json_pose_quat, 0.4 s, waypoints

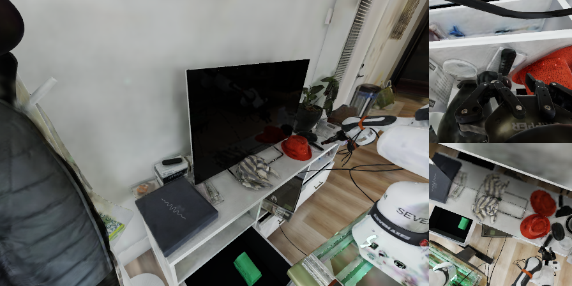R 541 -599 584, 65 2 -76, -5 100 -1, 51. Camera -28 632 1222, 75 -41 -52, -47 -88 2
{"arm": {"position": [0.541, -0.599, 0.584], "rotation": [0.346, -0.026, 0.938, 0.002], "gripper": 0.051}}

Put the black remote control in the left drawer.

{"arm": {"position": [0.540, -0.604, 0.568], "rotation": [0.342, -0.016, 0.940, 0.005], "gripper": 0.052}}
